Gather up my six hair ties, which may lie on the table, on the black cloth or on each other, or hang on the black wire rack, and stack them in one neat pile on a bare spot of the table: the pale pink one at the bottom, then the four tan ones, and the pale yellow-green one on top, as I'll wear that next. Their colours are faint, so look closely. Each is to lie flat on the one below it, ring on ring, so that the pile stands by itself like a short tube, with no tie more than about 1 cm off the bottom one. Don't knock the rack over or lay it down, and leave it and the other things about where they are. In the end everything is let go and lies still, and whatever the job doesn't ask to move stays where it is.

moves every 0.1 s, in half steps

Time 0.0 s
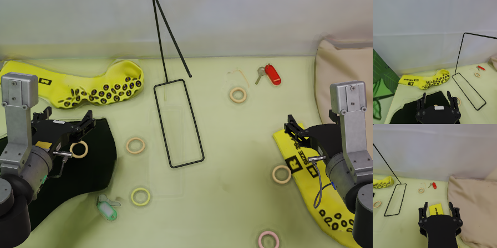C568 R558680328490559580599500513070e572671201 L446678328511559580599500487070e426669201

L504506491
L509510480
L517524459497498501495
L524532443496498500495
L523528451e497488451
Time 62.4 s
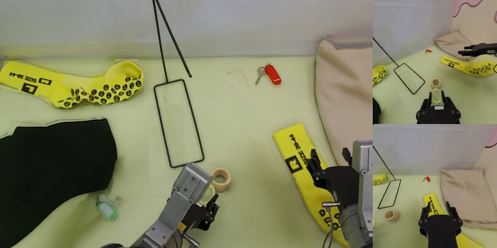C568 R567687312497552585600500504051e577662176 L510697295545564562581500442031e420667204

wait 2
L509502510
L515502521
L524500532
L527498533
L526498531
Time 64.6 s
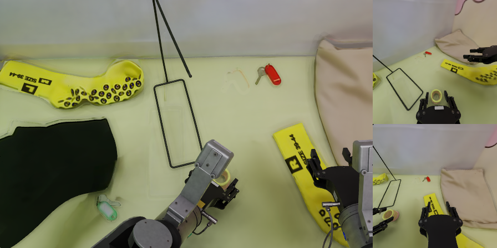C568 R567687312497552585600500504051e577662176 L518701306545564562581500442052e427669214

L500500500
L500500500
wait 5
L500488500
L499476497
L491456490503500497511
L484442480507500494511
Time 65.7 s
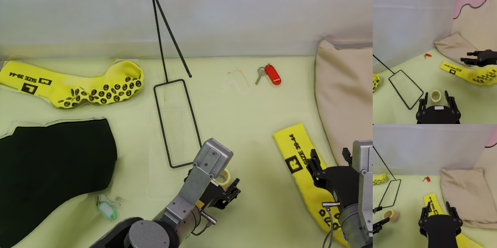C568 R567687312497552585600500504051e577662176 L517695304546563563581500441058e426669213

L474450469509498495514
L472460464509498495509
L479478472506500496506
L485490483
L489496489
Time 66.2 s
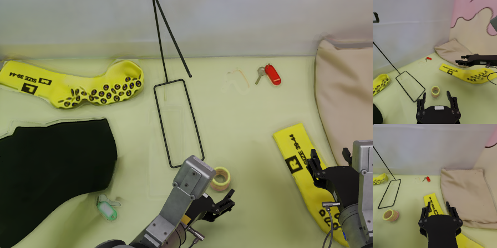C568 R567687312497552585600500504051e577662176 L513687298548558566581500441069e419667207

L494498493
L496502498
L496502500
L497502501
hold
Le491496505
Le491496505
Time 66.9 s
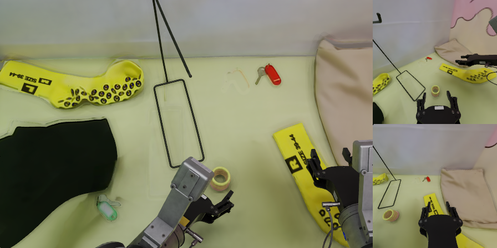C568 R567687312497552585600500504051e577662176 L512687298548558566581500442069e418666207

hold
hold
hold
hold
hold
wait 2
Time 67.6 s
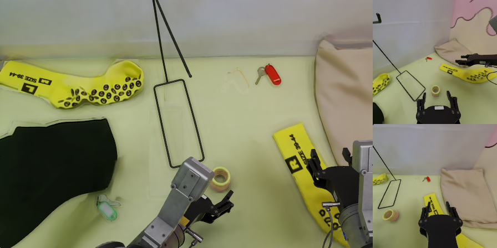C568 R567687312497552585600500504051e577662176 L512687298548558566581500442069e418666207

hold
hold
hold
hold
hold
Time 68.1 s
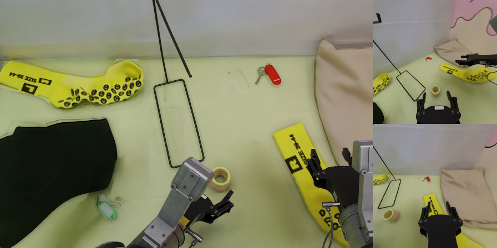C568 R567687312497552585600500504051e577662176 L512687298548558566581500442069e418666207

done
